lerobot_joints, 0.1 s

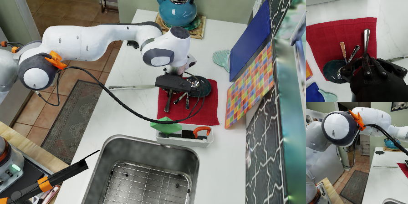R joints -25 48 -24 -61 20 105 -66, 589 -473 28, -2 2 -100, -32 95 3, 12. Camera -87 -782 958, 52 30 -80, 52 -85 1
{"j1.pos": -25.0, "j2.pos": 48.4, "j3.pos": -23.9, "j4.pos": -61.1, "j5.pos": 20.0, "j6.pos": 104.9, "j7.pos": -66.1, "grip.pos": 14}

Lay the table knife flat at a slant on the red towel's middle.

{"j1.pos": -24.4, "j2.pos": 48.8, "j3.pos": -24.1, "j4.pos": -62.2, "j5.pos": 20.1, "j6.pos": 107.8, "j7.pos": -65.5, "grip.pos": 0}
